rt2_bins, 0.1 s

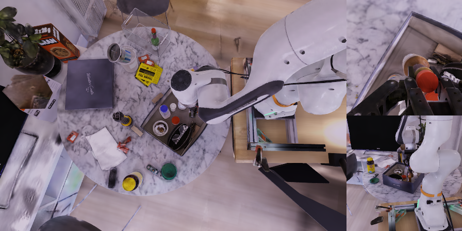R 381 58 179, -26 1 -96, 5 100 0, 27. Camera 487 251 996, 0 -18 -98, -100 -4 0

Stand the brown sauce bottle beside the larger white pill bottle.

0 128 128 125 128 128 128 254
